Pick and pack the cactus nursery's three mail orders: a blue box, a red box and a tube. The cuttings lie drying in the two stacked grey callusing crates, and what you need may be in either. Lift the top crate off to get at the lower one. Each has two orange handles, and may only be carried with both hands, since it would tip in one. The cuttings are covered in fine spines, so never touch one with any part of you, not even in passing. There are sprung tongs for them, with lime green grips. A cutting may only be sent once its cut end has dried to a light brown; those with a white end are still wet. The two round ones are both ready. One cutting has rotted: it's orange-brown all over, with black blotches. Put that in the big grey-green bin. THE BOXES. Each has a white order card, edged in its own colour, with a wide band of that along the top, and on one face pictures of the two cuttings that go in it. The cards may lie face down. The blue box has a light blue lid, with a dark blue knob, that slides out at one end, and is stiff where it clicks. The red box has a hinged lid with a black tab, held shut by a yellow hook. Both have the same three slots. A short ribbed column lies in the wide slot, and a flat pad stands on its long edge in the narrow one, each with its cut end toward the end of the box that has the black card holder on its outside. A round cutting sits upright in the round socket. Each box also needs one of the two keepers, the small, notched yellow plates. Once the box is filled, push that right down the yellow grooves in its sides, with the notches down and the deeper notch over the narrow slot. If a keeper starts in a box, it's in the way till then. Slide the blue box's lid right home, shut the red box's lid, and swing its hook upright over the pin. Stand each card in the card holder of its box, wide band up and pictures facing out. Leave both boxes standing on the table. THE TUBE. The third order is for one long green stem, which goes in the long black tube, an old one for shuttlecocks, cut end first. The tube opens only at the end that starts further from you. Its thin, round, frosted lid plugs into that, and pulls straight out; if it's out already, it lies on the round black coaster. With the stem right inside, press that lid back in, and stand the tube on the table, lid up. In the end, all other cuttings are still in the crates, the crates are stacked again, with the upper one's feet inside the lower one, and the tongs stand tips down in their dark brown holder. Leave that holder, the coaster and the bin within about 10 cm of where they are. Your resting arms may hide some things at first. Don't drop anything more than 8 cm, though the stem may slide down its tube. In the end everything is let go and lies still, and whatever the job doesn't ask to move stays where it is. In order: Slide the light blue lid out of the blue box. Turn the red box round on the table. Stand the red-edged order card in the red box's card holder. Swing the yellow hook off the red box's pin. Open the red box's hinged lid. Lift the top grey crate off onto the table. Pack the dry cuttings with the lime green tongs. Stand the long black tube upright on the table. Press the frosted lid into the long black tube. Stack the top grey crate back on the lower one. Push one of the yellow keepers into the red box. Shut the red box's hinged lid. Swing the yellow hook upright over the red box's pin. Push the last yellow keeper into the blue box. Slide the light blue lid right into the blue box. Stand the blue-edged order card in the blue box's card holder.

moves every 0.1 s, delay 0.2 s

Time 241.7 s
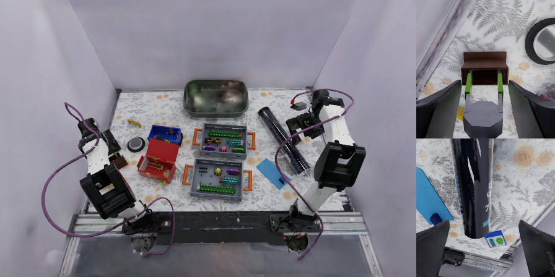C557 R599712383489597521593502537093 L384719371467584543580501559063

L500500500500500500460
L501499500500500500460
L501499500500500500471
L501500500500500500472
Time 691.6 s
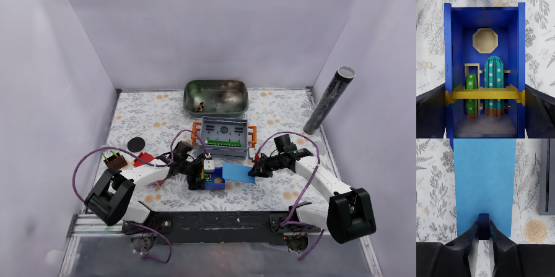C557 R541723347421561502503500600014 L494734348577564501502500400082

R522513492494506478490
R522514492494506478490
R522515492495506479490
R522515492495506480490
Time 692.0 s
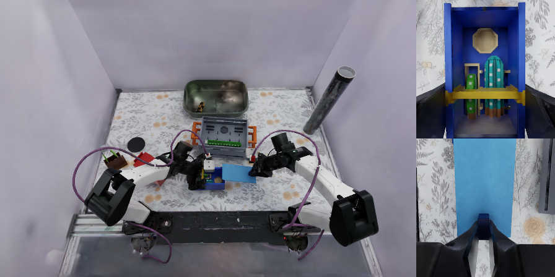C557 R541721347426567503503500600014 L494734348577564501502500400082

R523516492495507482490
R523516494495506484490
R522516494496506485490
R521516495496506486490
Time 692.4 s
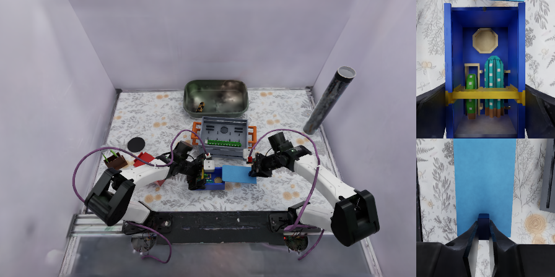C557 R541721346429571502503500600014 L494734348577564501502500400082

R521515495496506486490
R519514495496505487490
R516512497497504489490
R512509499499503492490
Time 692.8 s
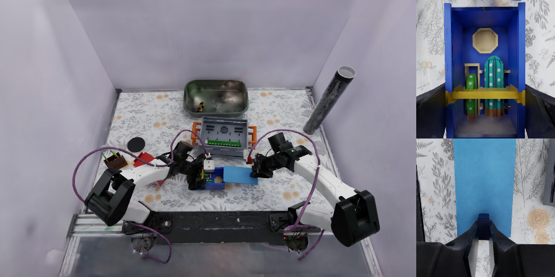C557 R543723345433574502506502600014 L494734348577564501502500400082

R508506501500502494490
R505504502501501497490
R502503501
hold
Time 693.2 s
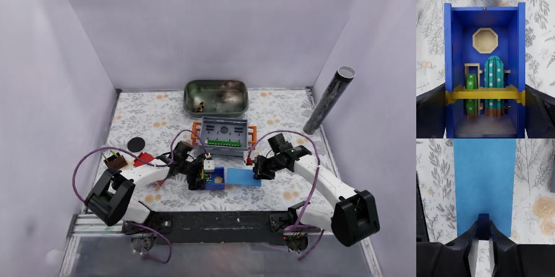C557 R546724345438579503508503600014 L494734348577564501502500400082

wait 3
R497499501
R496497501
R493497501
R491497501
R491498502
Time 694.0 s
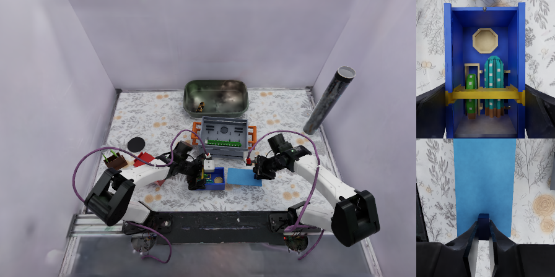C557 R546725344439579503508503600014 L494734348577564501502500400082

R492498504
R495498505
R496498505
R498498505
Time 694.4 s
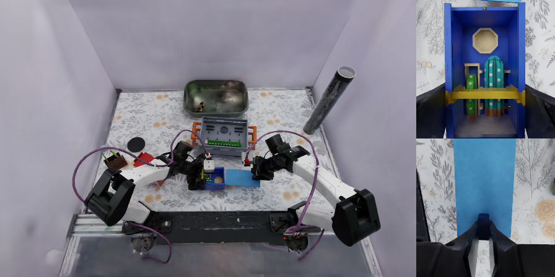C557 R544725344439579502507504600014 L494734348577564501502500400082

R498498504
R498498504
R498498504
R498498504
R498498503
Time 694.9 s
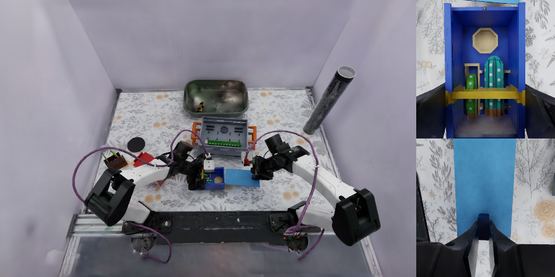C557 R544725344439579502508503600014 L493734348577564501502500400082

R499498502
R499497502
R499497502
R499498502
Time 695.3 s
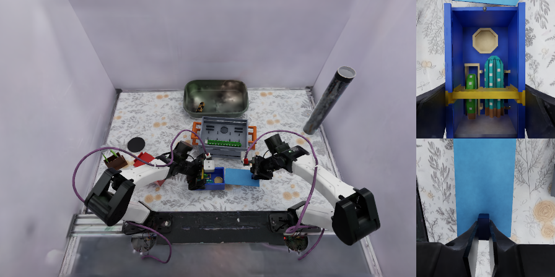C557 R544725345439579503508503600014 L493734348577564501502500400082

R499498501
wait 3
R499500500
R498500500
R498500499
R497500500
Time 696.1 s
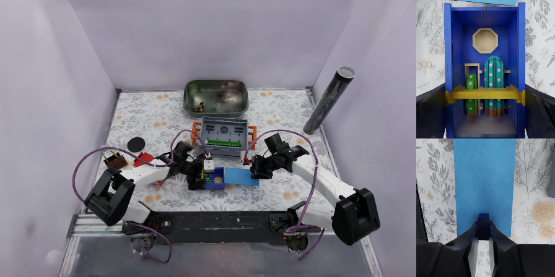C557 R543724345438579503508503600014 L493734348577564501502500400082

R498501500
R499502499
R499502498
R500503497
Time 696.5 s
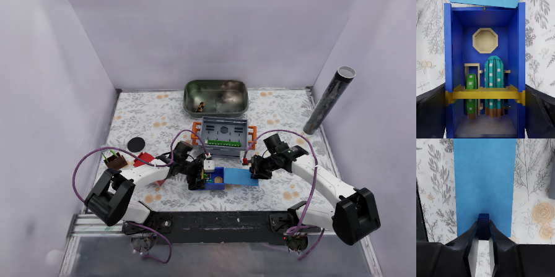C557 R543724345439579503508502600014 L493734348577564502502500400082

R500504497
R501505496
R501506496
R501506496
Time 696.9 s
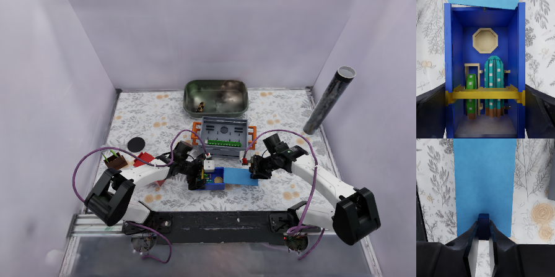C557 R542724345438579504508502600014 L493734348577564502502500400082

R502506496
R502506496
R502506496
R502506495
R502506495
R502505496
R501502497
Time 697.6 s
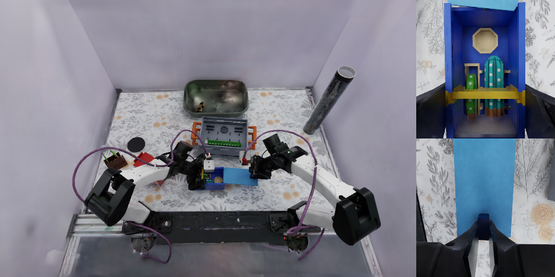C557 R542725345438579504508502600014 L493734348577564502502500400082

R501502497
R501502497
R501502497
R501502497
R501502497
R501502497
R501502497
R501502498
R501501498
R501501498
R501501498
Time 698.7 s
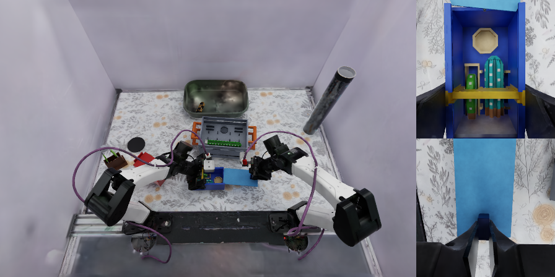C557 R542725344438578504508502600014 L493734348577564502502500400082

R501501498
R501501498
R501501499
R501501499
R501501499
R501501499
R501501499
R500501499
R498501499
R497501499
R496500500
R495500501
R494499503
R493499504500498500490 L502499501
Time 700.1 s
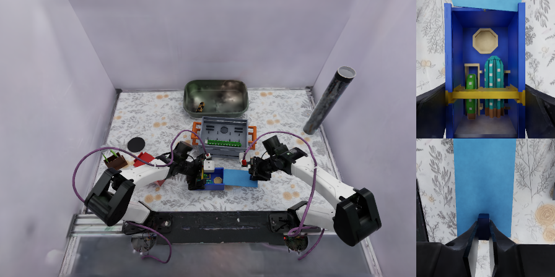C557 R542726344439579503509503600014 L493734348576565501501500400082

R491498505501497501490 L502499501
R490496507501495501490 L502499501
R488493508502494502490
R486491509503493503490 L501499501
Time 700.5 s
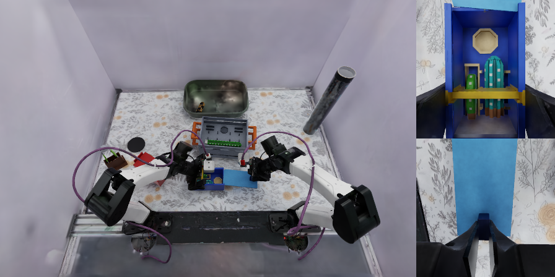C557 R542727344441581501509505599014 L493734348576565501501500400082

R486491509503493503490
R486491509504493503490
R484490509504492504490
R500500500500500500490
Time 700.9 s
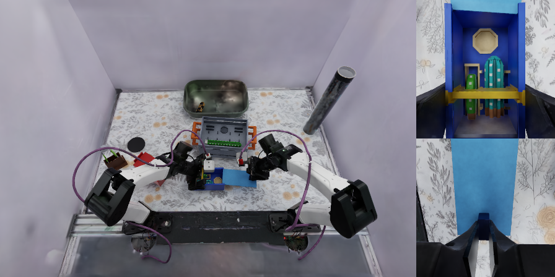C557 R541727345443582499506506600014 L493734348576565501502500400082

R500500500500500500490
hold
hold
R499499501500500501507
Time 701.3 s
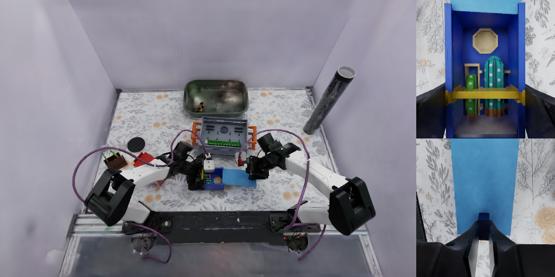C557 R541728345443582498505506600013 L493734348576565501502500400082

R499498501
R498497502501500502500
R498497502501500504500
R498496502501499507500
R498496503501499509500
R496494502501498512500
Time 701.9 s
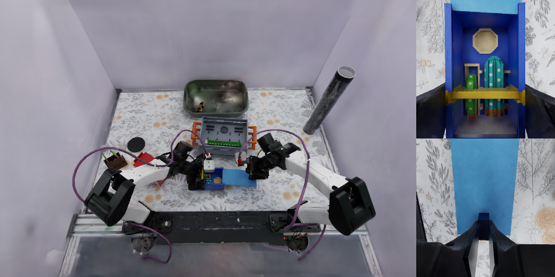C557 R541728345443582498505506600014 L493734348576564501502500400082

R495493503502497513500
R493492504503497514500
R492490504503497515500 L498502500
R491489505504496516500 L497503499
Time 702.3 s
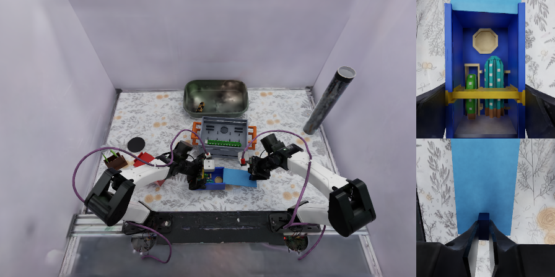C557 R542728345438578497505507600014 L494733348578563501502500400082

R490487506504496517500 L497503499
R490486507505496518500 L496504499
R489485507505496519500 L496504499500500503490
R488484507506496519500 L496504499500500503490
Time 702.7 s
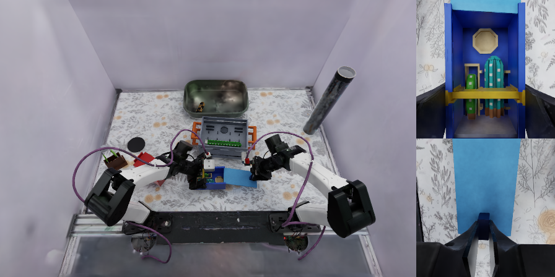C557 R543729345432573497504508600014 L495733348578562501501500400082

R488483507507496519500 L496504499
R488482507507495519500 L496504499499500503490
R488482507507495519500 L496504499
R488482507507495519500 L497503499
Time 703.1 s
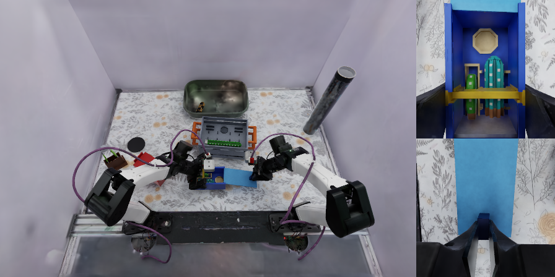C557 R543729345425567497503508600014 L494733348578563501501501400082

R488484507507495518500
R489484507507496516500
R489484507507496515500
R489485507506496513500 L502499501
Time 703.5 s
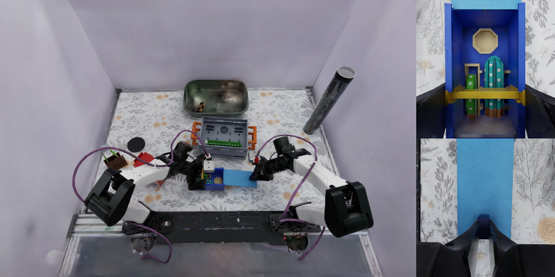C557 R542728345420560497501507600014 L493734348576564501501500400082

R490485507506496512500 L502499501
R490485507506497511500 L502499501
R490485507505497510500 L502499501
R490486506505497509500 L502499501
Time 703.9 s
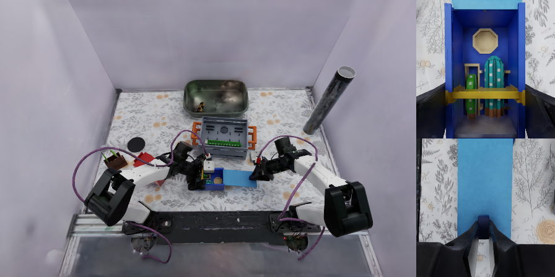C557 R542728346418557497501506600014 L493734348576565501501500400082

R491487505504497508500 L502499501
R492488504503498507500 L502499502
R495491502501499505500 L502499501
R497495502 L502499501
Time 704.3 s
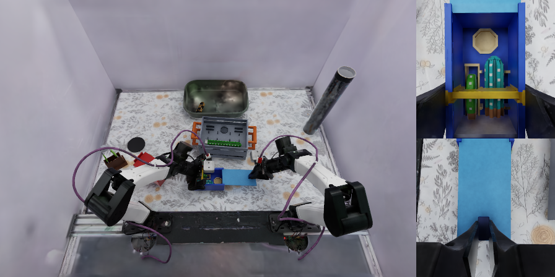C557 R540726346415552497498502600014 L493734348576565501501500400082

R499497501 L501499501
hold
hold
hold
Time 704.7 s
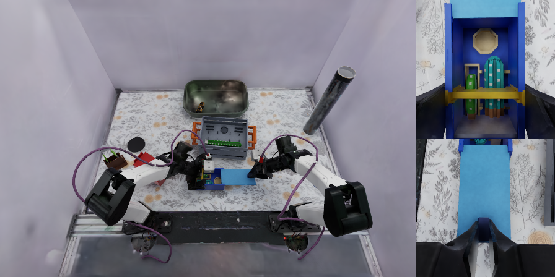C557 R539725347413550497497501600014 L493734348576565501501500400082

hold
hold
hold
hold
R502502500
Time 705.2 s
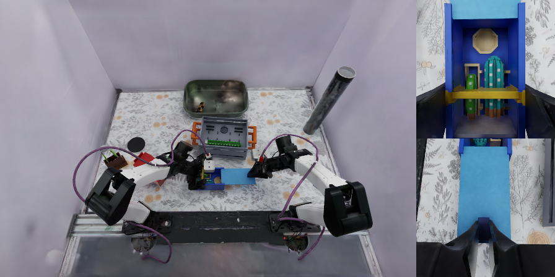C557 R539724347413549497497501600014 L493734348576564501501501400082

R502502500
R502502499
R501502499500500499490
R501502499
R501502499
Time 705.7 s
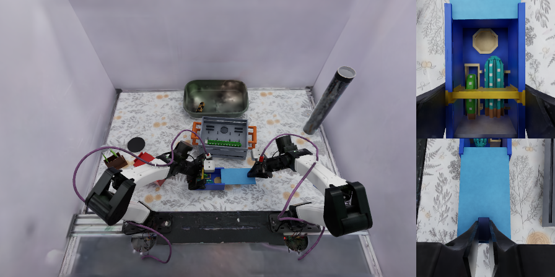C557 R539724347413549497498501600014 L493734348576564501501501400082

R501502499
R501502499
R499502499
R496502499
R494502500
R491502501
R492502501
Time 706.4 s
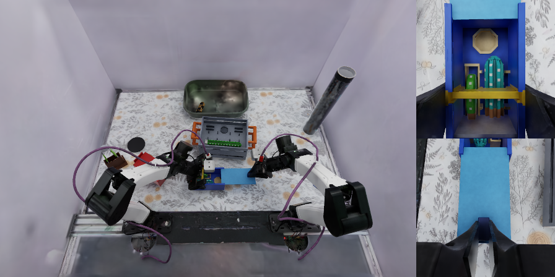C557 R539724347413550497498502600014 L493734348576564501501500400082

R491502501
R491502501
R491502501
R490502501
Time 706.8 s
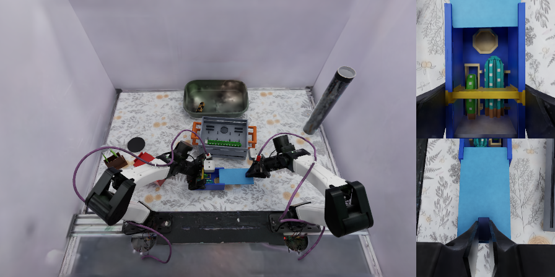C557 R537724347414550496498503600014 L494734348577564501501500400082

R490502501
R491502501
R491503501
R491503501
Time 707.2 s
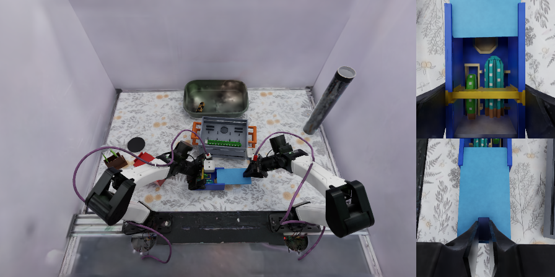C557 R534723347414550496497503600014 L494734348577564501501500400082

R491503501
R491503501
R490503501
R491503501
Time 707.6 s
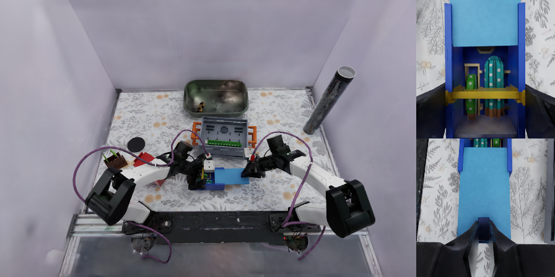C557 R532723347414550496497503600014 L494734348577564501501500400082

R490503501
R490503502
R490503502
R490503502
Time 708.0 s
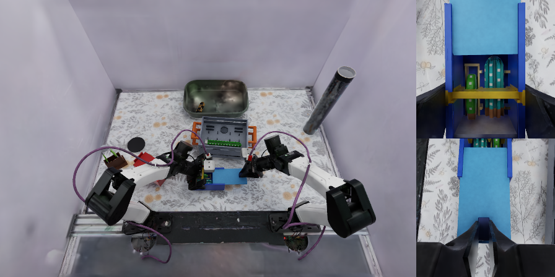C557 R529723347414551496498503600014 L494734348577564501501500400082

R489503502
R490503503
R489503503
R489503503
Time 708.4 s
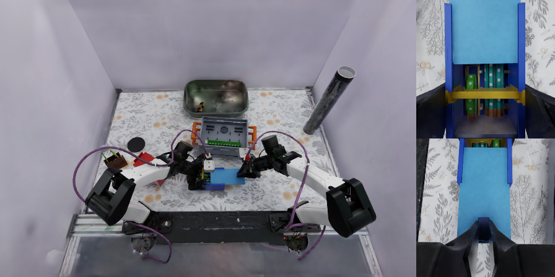C557 R527723347414551496498503600014 L494734348577564500501500400082

R490503503
R489503503
R489503503
R489503503
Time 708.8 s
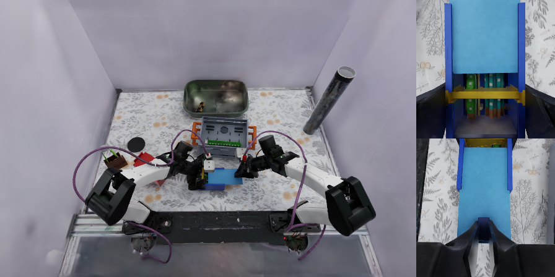C557 R525723347414551496498504600014 L494734348577564500500500400082

R489503503
R489503503
R490502503
R489502503
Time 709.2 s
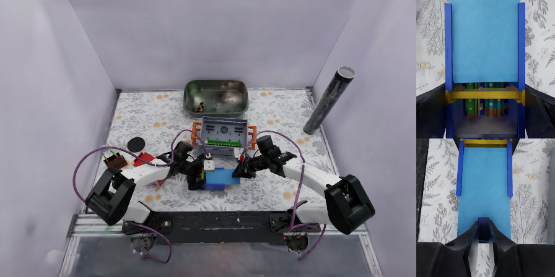C557 R522723347414550496498504600014 L494734348577564500501500400082

R489502503
R489502503
R489502503
R488502503
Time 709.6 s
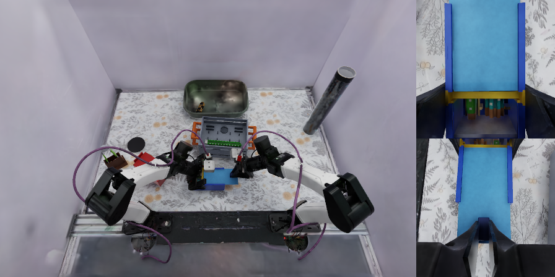C557 R520723347414550496498503600014 L494734348577564500501500400082

R489502503
R488501503
R489501503
R489501503
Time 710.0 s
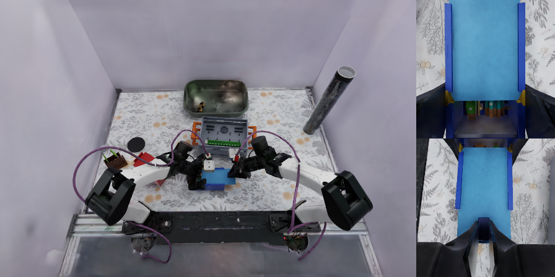C557 R517724347413550496498503600014 L493734348577564500501500400082

R489501503
R488501503
R489501503
R488501504
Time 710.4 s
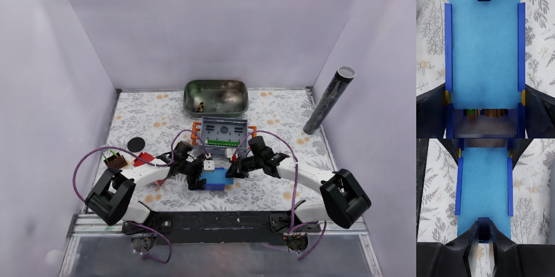C557 R515724347414550496498504600014 L493734348577564500501500400082

R488501503
R489501504
R488501503
R488501503
